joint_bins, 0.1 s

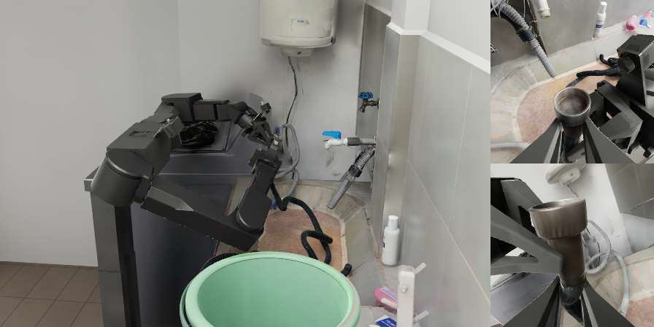R joints -61 -12 77 -77 -85 4 10, 452 357 214, -2 100 5, 90 4 -44, 21. L joints 103 -98 -93 126 94 3 -44, 464 351 259, 74 -36 -58, -44 -90 0, 21. Torso joints 32. Base. Camera 599 -1441 834, -12 93 -34, 99 12 0

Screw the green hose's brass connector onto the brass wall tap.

128 128 128 128 128 128 128 0 128 128 128 128 128 128 128 92 128 128 128 128
